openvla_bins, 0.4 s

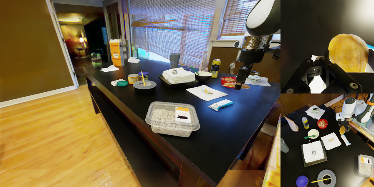R 480 -36 545, 4 90 43, -75 31 -58, 67. Camera 330, -5 -89 -45

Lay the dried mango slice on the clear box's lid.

94 136 114 129 124 126 79
